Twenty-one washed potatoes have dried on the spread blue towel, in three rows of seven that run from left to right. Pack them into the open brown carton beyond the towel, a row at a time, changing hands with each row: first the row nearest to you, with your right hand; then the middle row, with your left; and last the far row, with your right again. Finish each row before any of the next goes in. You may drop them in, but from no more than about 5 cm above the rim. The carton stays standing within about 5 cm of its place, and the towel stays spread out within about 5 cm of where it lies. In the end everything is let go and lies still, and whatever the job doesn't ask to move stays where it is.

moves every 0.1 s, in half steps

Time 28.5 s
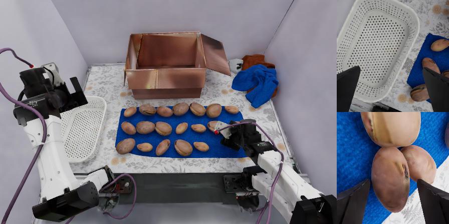C559 R577704342482576562543449575067 L402638347471568567592500540093

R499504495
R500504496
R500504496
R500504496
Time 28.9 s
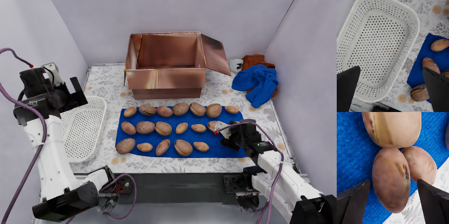C559 R576704342481576562543450575066 L402638347471568567592500540093

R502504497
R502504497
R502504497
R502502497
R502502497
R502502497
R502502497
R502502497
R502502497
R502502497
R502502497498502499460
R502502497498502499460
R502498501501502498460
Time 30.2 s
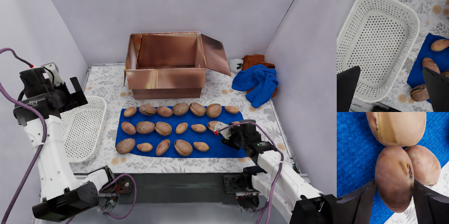C559 R576705341481577561543451576049 L402638347471568567592500540093

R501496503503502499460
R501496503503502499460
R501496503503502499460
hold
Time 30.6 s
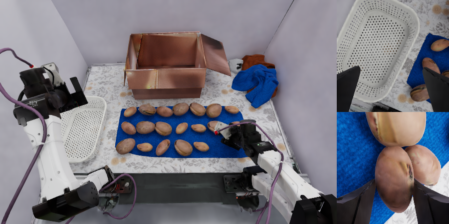C559 R577705341481577561543451576049 L402638347471568567592500540093

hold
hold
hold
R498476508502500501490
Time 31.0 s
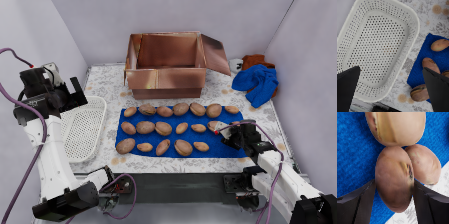C559 R577705341482577561544451575049 L402638347471568567592500540093

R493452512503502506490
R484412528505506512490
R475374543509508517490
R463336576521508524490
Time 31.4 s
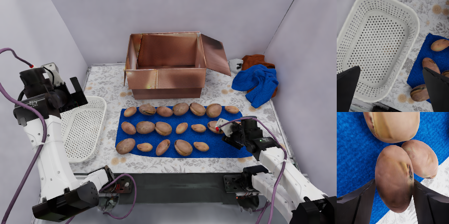C559 R576698341482580557549457576049 L402638347471568567592500540093

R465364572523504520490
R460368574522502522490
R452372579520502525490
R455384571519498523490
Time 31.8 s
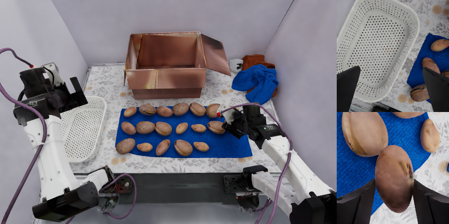C559 R573685348480578559556459572049 L402638347471568567592500540093

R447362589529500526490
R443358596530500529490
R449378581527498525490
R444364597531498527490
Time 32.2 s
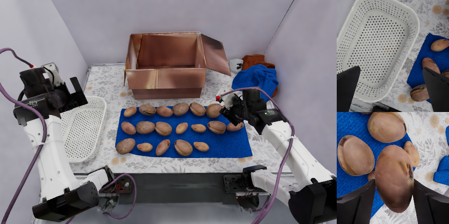C559 R568673357476574562561462569049 L402638347471568567592500540093

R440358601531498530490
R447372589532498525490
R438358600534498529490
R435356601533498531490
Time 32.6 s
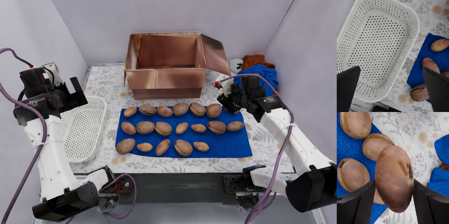C559 R563664367472570565566465566049 L402638347471568567592500540093

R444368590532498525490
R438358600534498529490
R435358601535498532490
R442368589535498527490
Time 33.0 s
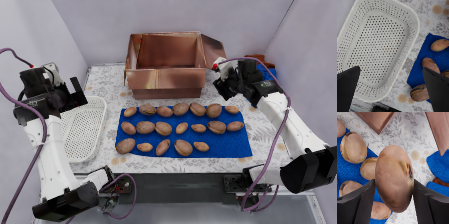C559 R557653379468565569571469563049 L402638347471568567592500540093

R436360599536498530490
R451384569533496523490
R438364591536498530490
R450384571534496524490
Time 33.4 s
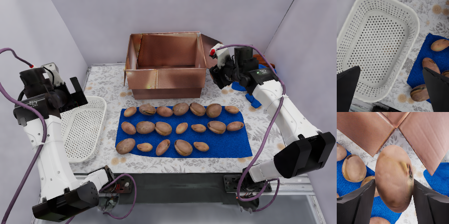C559 R552647387465561571575472560049 L402638347471568567592500540093

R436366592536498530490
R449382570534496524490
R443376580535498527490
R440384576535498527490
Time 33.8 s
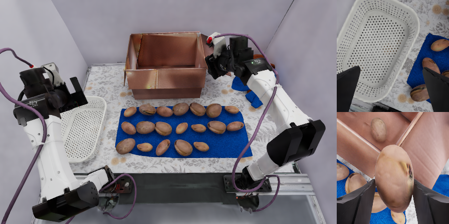C559 R546642397463556574579477557049 L402638347471568567592500540093

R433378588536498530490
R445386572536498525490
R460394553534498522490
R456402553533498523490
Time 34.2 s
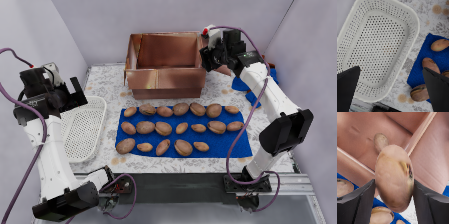C559 R540640404460553575581482556049 L402638347471568567592500540093

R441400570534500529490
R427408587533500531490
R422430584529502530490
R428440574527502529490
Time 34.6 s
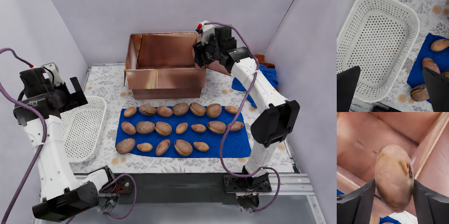C559 R532643413457551575583490555049 L402638347471568567592500540093

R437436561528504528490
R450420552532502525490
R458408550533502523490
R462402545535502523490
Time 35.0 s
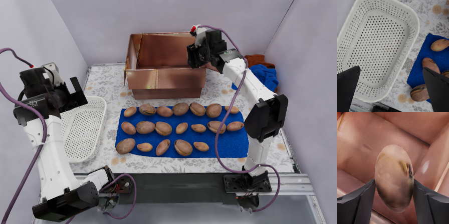C559 R526649416456552573585497553049 L402638347471568567592500540093

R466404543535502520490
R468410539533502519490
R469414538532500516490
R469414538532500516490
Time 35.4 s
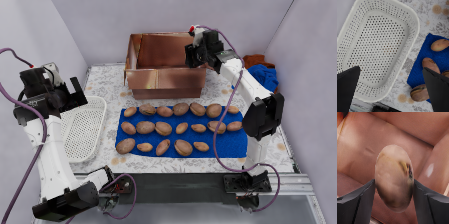C559 R523650418456552574586499552049 L402638347471568567592500540093

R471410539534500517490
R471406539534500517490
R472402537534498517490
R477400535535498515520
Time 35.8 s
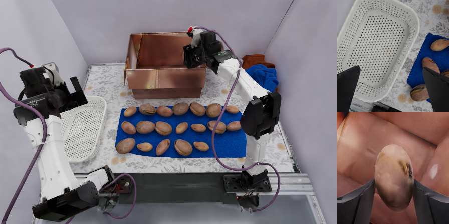C559 R522653419456552573586502551049 L402638347471568567592500540093

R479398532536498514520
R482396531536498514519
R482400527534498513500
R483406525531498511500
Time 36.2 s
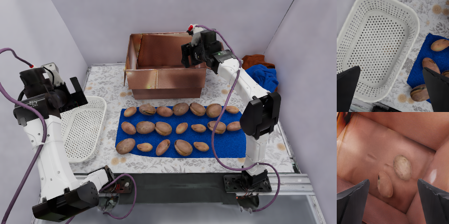C559 R521650420455549575586501551068 L402638347471568567592500540093

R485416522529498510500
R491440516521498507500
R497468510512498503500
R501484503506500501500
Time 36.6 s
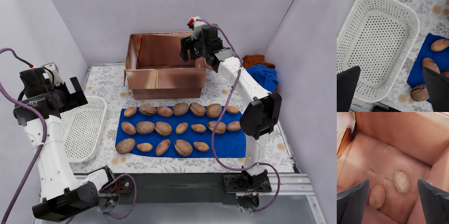C559 R519641423453539579586500551068 L402638347471568567592501540093

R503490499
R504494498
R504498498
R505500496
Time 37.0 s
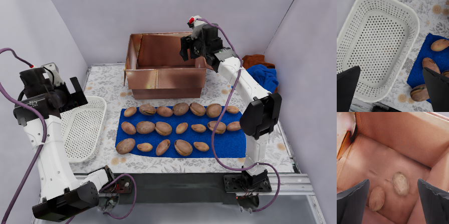C559 R519640423453537580586499551068 L402638347471568567592501540093

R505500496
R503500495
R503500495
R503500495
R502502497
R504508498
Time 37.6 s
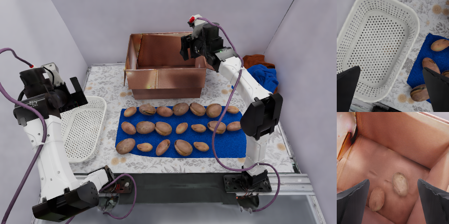C559 R519639423452536580586499551068 L402638347471568567592501540093

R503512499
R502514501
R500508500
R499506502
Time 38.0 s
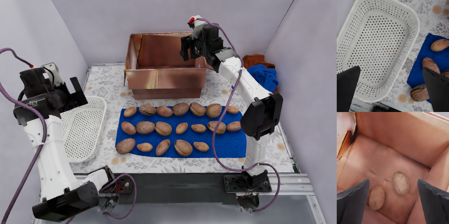C559 R519640423453537580586499551068 L402638347471568567592501540093

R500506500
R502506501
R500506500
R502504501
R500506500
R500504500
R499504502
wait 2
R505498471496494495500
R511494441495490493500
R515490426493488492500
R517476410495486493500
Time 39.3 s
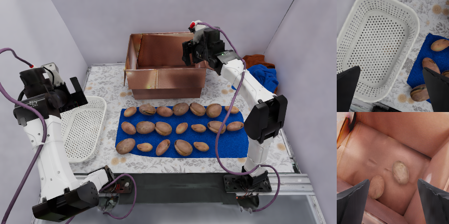C559 R522642416454543578585498552068 L402638347471568567592501540093

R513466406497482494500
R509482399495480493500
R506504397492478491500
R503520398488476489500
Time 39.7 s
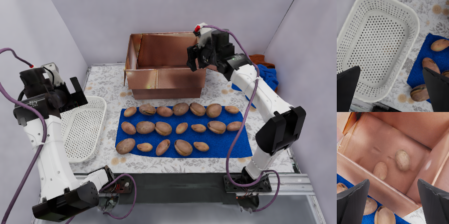C559 R526638403451545574582495557068 L402638347471568567592501540093

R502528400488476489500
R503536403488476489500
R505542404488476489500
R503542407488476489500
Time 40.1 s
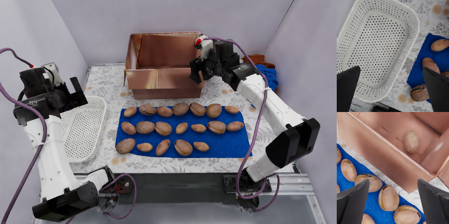C559 R528643391449552568577493563068 L402638347471568567592501540093

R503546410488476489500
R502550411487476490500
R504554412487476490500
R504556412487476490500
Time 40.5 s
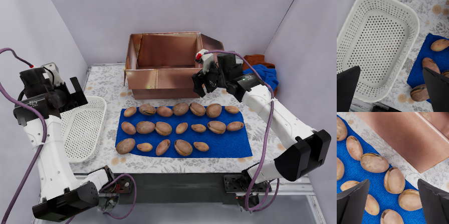C559 R531651377447559561571492570068 L402638347471568567592501540093

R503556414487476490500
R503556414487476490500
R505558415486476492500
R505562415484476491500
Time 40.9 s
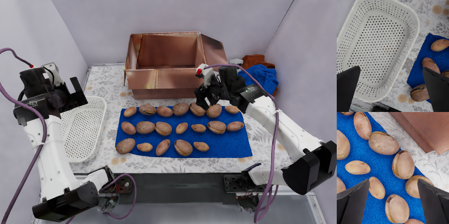C559 R533659365446565553565492576068 L402638347471568567592501540093

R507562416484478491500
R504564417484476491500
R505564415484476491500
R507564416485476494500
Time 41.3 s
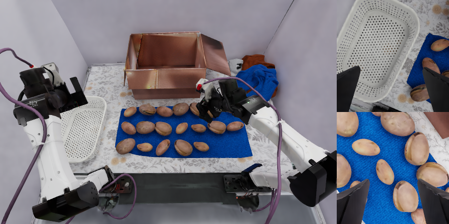C559 R536668354446571545558492581068 L402638347471568567592501540093

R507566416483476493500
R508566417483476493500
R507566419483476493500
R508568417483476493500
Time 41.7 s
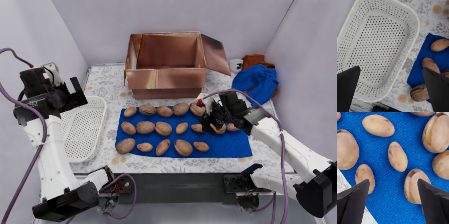C559 R539677343446576537551494586068 L402638347471568567592501540093

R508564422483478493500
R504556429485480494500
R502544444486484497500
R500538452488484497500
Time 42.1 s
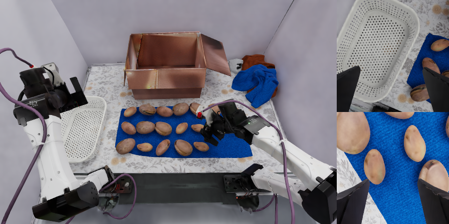C559 R541684335447579530544495590068 L402638347471568567592501540093

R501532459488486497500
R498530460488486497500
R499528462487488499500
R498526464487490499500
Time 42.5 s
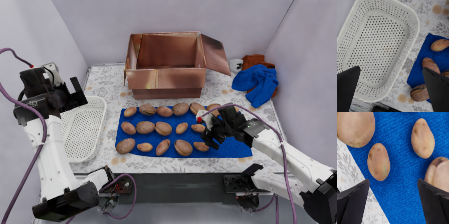C559 R541687331447581528541496591068 L402638347471568567592501540093

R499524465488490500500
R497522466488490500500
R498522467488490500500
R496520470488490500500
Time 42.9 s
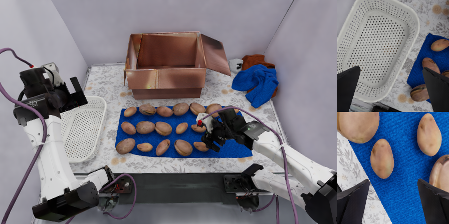C559 R542689329448581526540496592068 L402638347471568567592501540093

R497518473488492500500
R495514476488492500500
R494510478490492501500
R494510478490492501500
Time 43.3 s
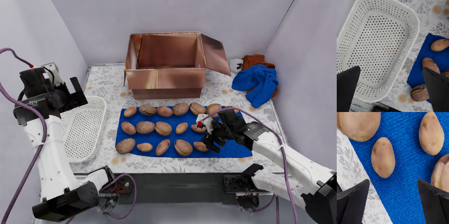C559 R542690329448581525539497592068 L402638347471568567592501540093

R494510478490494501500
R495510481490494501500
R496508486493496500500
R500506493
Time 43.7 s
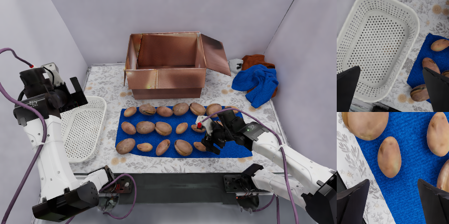C559 R541690327446582521536500593068 L402638347471568567592501540093

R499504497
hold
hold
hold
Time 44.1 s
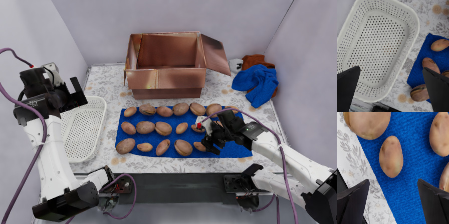C559 R541691326446582520536501593068 L402638347471568567592501540093

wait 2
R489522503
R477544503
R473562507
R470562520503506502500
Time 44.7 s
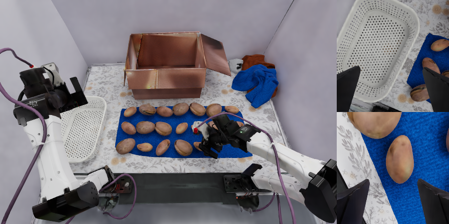C559 R539699323448584514532505595068 L402638347471568567592501540093

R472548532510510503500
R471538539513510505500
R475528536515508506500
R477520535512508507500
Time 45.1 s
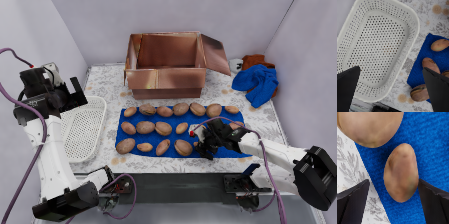C559 R537708324448584514533505594068 L402638347471568567592501540093

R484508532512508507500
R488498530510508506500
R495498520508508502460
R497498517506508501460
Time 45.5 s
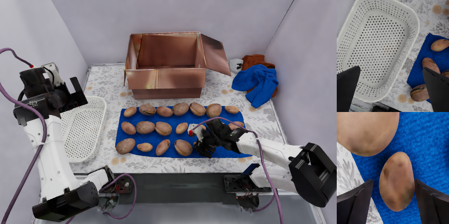C559 R535708326446583516533503594050 L402638347471568567592501540093

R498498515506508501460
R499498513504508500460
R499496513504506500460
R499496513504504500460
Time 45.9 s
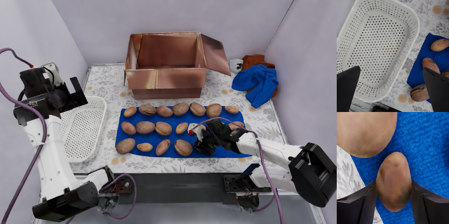C559 R535708326447583518535503594042 L402638347471568567592501540093

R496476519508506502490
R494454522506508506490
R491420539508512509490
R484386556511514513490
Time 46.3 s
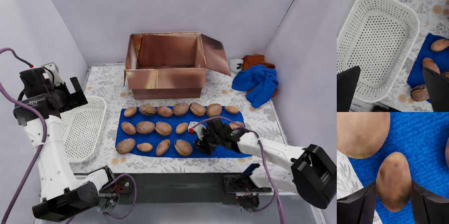C559 R535705329447582522538501592042 L402638347471568567592501540093

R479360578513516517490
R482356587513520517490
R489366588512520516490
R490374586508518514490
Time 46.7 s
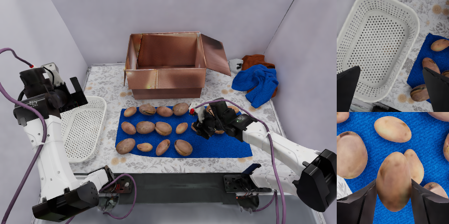C559 R531684343442574535547495588042 L402638347471568567592501540093

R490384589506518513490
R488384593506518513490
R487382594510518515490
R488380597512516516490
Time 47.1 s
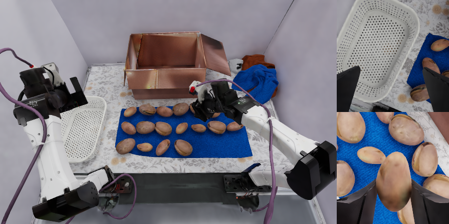C559 R528669358442568544556494583042 L402638347471568567592501540093

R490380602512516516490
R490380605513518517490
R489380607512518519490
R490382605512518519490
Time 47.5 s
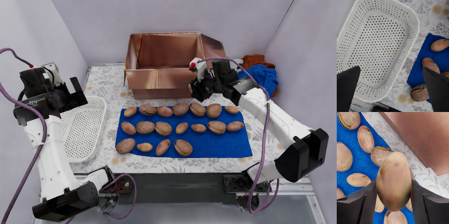C559 R525654375441561553563493577042 L402638347471568567592501540093

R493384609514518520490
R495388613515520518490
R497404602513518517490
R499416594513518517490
